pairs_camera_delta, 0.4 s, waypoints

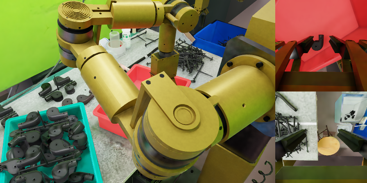R 333 -342 1251, 0 75 66, 64 -51 58, 91. L 89 44 865, 0 74 67, 89 -31 34, 50. Camera 670, 1 -74 -67

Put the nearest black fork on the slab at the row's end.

R: position x=+0 y=+0 z=+0 rotation rx=+0.0 ry=+0.1 rz=+0.0 | L: position x=+2 y=+23 z=+19 rotation rx=+0.0 ry=+0.7 rz=+0.7 grip=-15
